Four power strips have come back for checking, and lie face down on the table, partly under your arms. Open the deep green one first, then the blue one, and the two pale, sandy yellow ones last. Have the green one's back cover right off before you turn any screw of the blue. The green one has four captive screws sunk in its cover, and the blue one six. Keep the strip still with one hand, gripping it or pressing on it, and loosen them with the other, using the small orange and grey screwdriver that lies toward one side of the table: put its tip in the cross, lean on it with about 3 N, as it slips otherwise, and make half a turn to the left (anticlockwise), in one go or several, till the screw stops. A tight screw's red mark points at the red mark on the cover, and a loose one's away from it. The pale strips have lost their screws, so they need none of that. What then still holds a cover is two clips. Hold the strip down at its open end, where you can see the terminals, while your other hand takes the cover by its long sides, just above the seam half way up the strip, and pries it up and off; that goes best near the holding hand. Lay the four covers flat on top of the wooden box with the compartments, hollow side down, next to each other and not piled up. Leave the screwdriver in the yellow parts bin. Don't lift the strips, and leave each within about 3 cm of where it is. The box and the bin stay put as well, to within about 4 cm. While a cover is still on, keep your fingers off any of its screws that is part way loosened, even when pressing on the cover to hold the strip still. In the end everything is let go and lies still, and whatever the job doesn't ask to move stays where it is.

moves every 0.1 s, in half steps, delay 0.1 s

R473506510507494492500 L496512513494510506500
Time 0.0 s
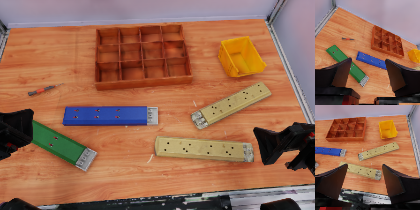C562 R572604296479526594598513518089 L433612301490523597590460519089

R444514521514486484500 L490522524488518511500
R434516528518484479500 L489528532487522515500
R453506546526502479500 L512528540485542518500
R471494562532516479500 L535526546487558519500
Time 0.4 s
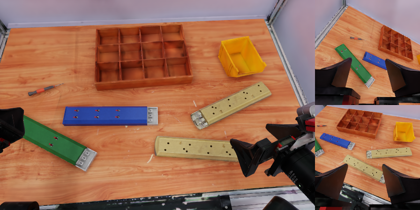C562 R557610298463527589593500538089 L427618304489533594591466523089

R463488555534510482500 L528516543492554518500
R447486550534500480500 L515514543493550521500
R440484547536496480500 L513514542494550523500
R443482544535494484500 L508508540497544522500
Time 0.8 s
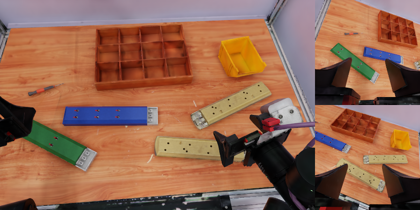C562 R549613303463523590590486541089 L427623309503542591596473510089

R433484543533490484461 L503506541499542523500
R429482542535488484461 L498500544500542525500
R430480538534488486472 L494492542503538524500
R427484537533484484500 L491488546503538524461
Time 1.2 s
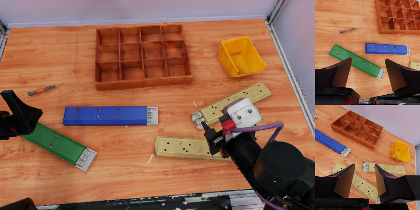C562 R537616308458519589583470546050 L427631313514553584598479496089

R423480535535482484500 L489486547504538525461
R426476532534482488500 L488486542504536525472
R418480530534478486500 L487490544503536524500
R415482528533476484500 L487492544503538524500
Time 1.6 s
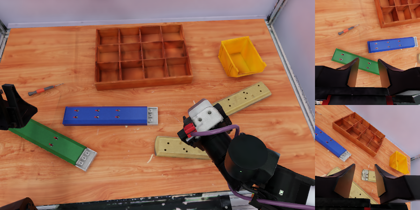C562 R526620313453518587574454549050 L424635318522560577598486483050

R420476526532476487500 L488494542499536521500
R413474526534474488500 L489504539497536522500
R408468528535474489500 L490506537495536521500
R413460528534476492500 L491504533496534520500
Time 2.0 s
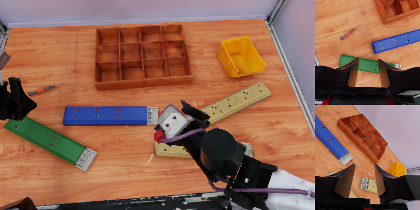C562 R513627317445519582558438553050 L420639324527568569595494469050

R406456530535474491500 L490506535494536519500
R404448529536472493500 L492508535491538520500
R408450528534474494500 L495506534492536518500
R406460528533474490500 L494512536491536520500
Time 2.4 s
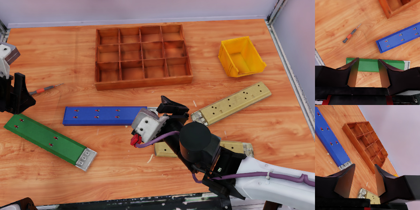C562 R501629320438517577546429553050 L418642329530574560590498457050

R408464528534474488500 L489516532489536520500
R413462528533476490500 L488512530489532520500
R410466529534476488500 L485516531489534521500
R410468531534474486500 L486518529486534523500
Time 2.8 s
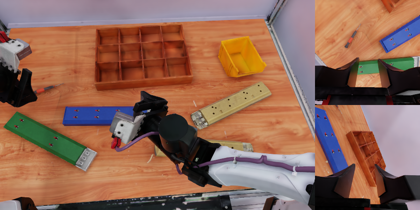C562 R489632324431518570531419551050 L415647334533580550583501444050

R414466530532476487500 L487514527487532521500
R414472530530476485500 L484518528487532521500
R412474530531476483500 L483520526485534520500
R416476529528478484500 L485516525485532520500
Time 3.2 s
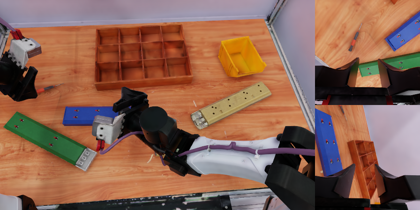C562 R476633327425518564516412544050 L412651339531586540574504433050

R416488529528476480500 L487518527485534520500
R417496527527476477500 L486522523482534521500
R422498527527476477500 L487518521483532520500
R420502530525476475500 L484520522481532519500
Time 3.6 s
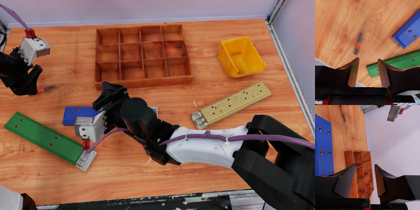C562 R463635331420519557502406535050 L409655346528592529563505423050

R420504530525476475500 L483522520481532519500
R426502532525478477500 L485518518482530517500
R453498522518486483500 L485526518479532518500
R480496515512492489500 L486530516478534520500
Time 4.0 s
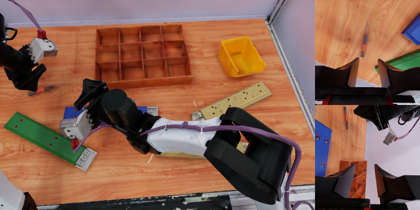C562 R452639334416524549487404524050 L406661352523596517551503414050

R495488509506496496500 L486530516479532518500
R497480509 L491530503483524513500
R499478510 L492522493489518509500
R498476512 L495514490492512506500
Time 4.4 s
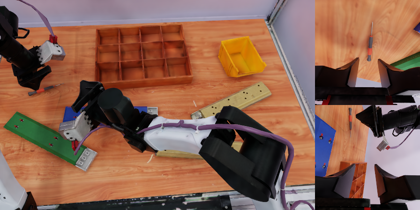C562 R452640333416526548484404523050 L404666355518598509542501409050

R498476512 L497510491494510504500
R497482508 L501516492493508502500
R499490502 L501520492493506502500
L503524492493506502500
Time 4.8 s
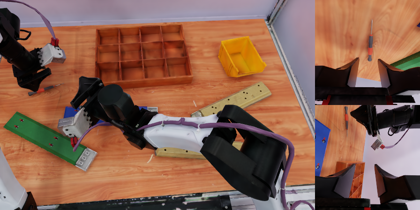C562 R451638335416524549486404522050 L403667355517598508540500408050

L503522492496506501500
L504518493496506501500
L505512491494506500500
L504508493496504501500
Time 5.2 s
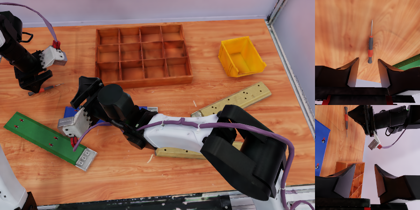C562 R451638335416524549486404522050 L403669355516598507540500408050

L505506491496504501500
L504502493
L505502491496504499500
L503502491496504499500
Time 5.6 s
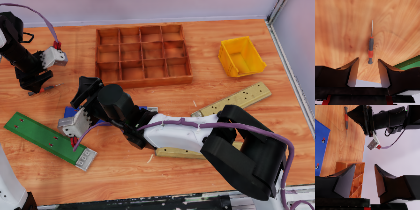C562 R451638335416524549486404522050 L403670355516599507539500408050

L503502492
L503502492
L503502492
L503502492
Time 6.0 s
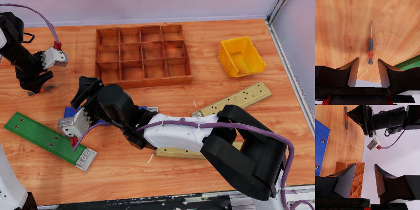C562 R451638335416524549486404522050 L403670355516599507538500407050

L502500494
L501498496
hold
hold
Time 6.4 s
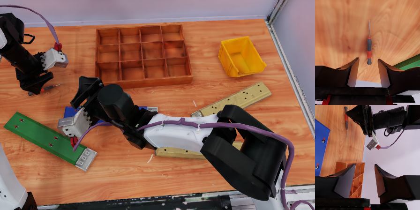C562 R451638335416524549486404522050 L403670354516599505538499407050

hold
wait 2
L492498512
L485498520500502500500
L478496527
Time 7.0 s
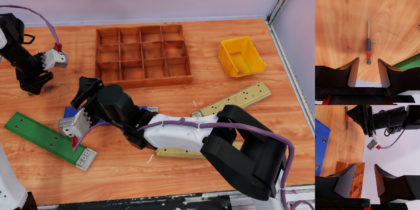C562 R451638335416524549485404522050 L403670355516599505537498407050

R500496500 L484496524
R500496500 L482496517
R500496500 L481496513
L477494520
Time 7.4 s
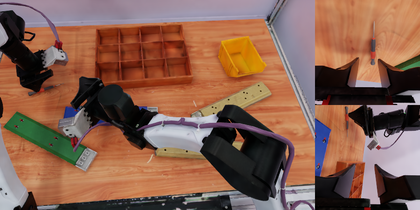C562 R451638335416524549485404522050 L402670358516599504536498407050

L475496519502500501500
L475498519
L478498514
L482498509
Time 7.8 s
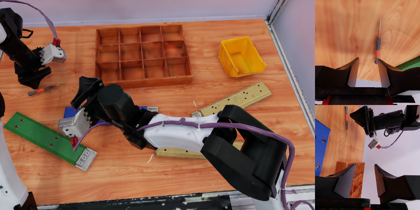C562 R451638335416524549486404522050 L400670360516599504535498406050

L485496506
L487496506
L487496508
L487496508
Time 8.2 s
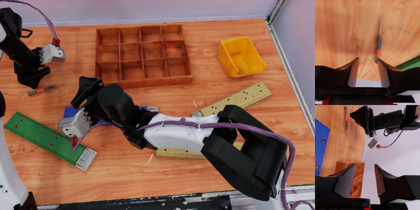C562 R451638335416524549486404522050 L400670360516599504535498406050

L487498506
L493498502
hold
hold
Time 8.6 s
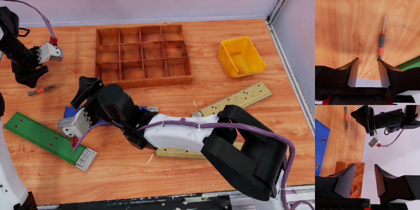C562 R451638335416524549486404522050 L398670361516599505536499407050

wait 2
L510502489
L520506477500498500500
L528510467
L529496470506496500500
L522474491514496503500
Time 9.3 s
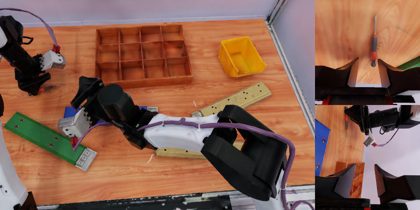C562 R451638335416524549486404522050 L400676354517598499536492407050

L516476501514494503500
L512488508512496502500
L509498505510496501500
L510500501508496501500
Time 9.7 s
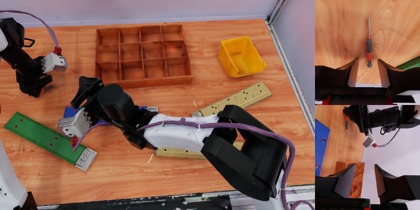C562 R451638335416524549486404522050 L401676353517599501536495407050

L509500503508496501500
L509496505508496501500
L509500503506498500500
L509504499506498500500
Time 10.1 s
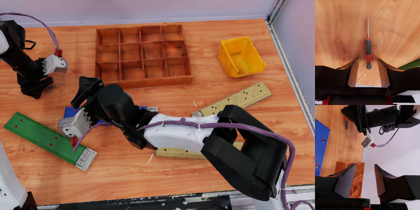C562 R451638335416524549486404522050 L402676353516599502537496407050

L509504499
L510504501
L510502501
L509502499
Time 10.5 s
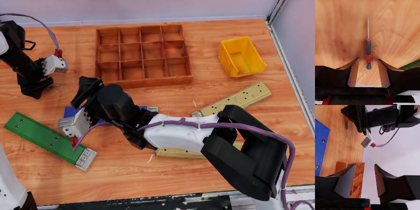C562 R451638335416524549486404522050 L402676353516599504537497407050

L509502499
L511502499
L508502501
L508502501
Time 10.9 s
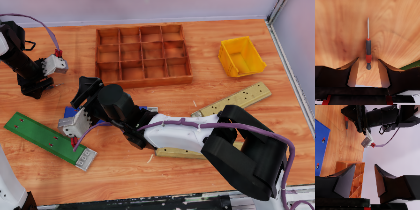C562 R451638335416524549486404522050 L402676353516599505537499407050

L508502501
L509502499
L507502498
L507502498
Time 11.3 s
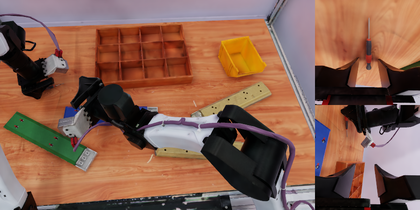C562 R451638335416524549486404522050 L402676353515599506538499407050

L507502498
L505502497
L504502499
L510498501
L516496503
L514498503499500497480
L508500503498498499480
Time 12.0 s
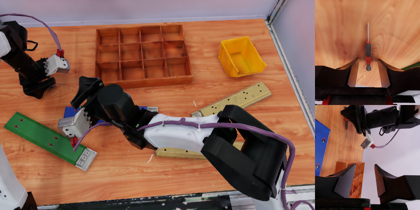C562 R451638335416524549486404522050 L405676354516598506536499407038

L496500501498496499460
L487500500497496501468
L485500499499496502478
L485500499499496502488
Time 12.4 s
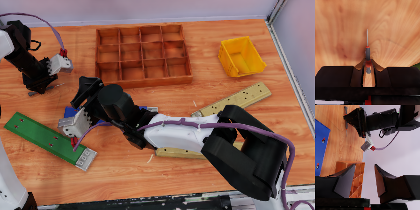C562 R451638335416524549486404522050 L406676354517598506536499407013

L485500499499496502488
L487500500499496502488
L491472489
L494446475
L497418463
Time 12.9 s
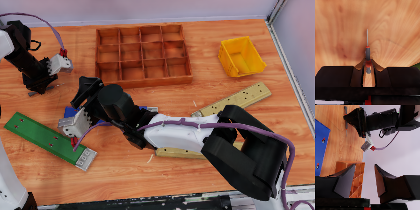C562 R451638335416524549486404522050 L406676353517598505537498407013

L496416467
L505402466506500502490
L515402463
L523400457502504501490
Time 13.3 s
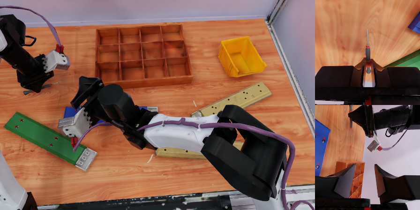C562 R451638335416524549486404522050 L407664349517598506537499407013

L521420463
L541430472504508499490
L563436481507510498490
L582434487511514497490
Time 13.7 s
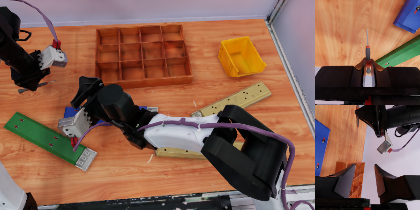C562 R451638335416524549486404522050 L412657346517598506534500406013

L568442487509512497490
L566442484510510495490
L565442484510510495490
L575440483510510495490
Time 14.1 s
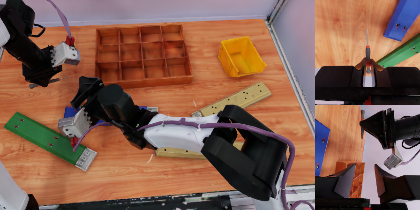C562 R451638335416524549486404522050 L421651346519598508528503404013

L564446486509510497490
R479504512 L544458487508506496490
R463508521 L513468492507500498490
R450512530 L497474495507498498490
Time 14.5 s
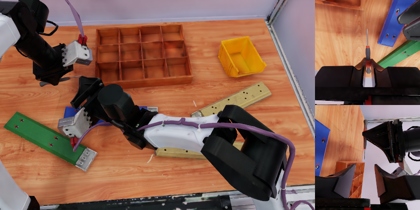C562 R450636335416522549487403521050 L430648345521597509523504403013

R455528527 L497474497506498500490
R465550522495500490500 L497474497506498500490
R471556518494500487500 L497474497506498500490
R471548518495500490500 L497476497506498500490
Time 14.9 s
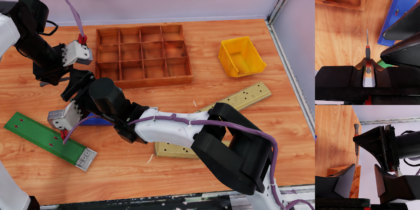C562 R444635340415519549489403520050 L430646344521597510524505403013

R474542515494500492500 L496482499
R477542513494500492500 L496492499
R478542514495500490500
R478544514495500490500 L499506502
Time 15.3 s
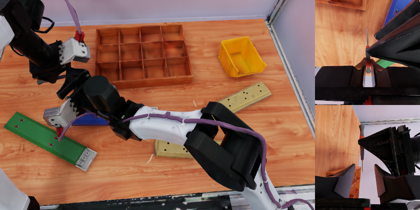C562 R441635341415519549490403520050 L430644344521597512524507403013

R479544512495500490500 L499506502
R484544509495500490500 L499506502
R489544507494500492500 L499506502
R494542506494500492500 L499506502
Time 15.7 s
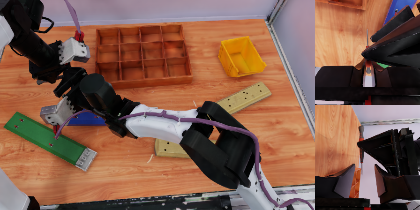C562 R440636342415520549489403520050 L430644344521597512524507403013

R494540504496500492500 L499506502
R492540504496500492500 L499504502
R492540504496500492500 L499506502
R495536503496500492500 L499506502
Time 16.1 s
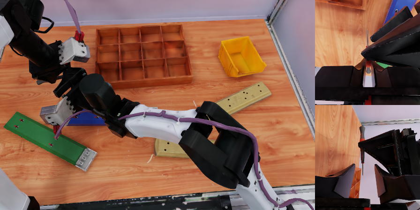C562 R439638343415521549488403521050 L430644344521597512524507403013

R499524502497500495500 L499504502
R500506500 L499504502
R499492502
R497492501
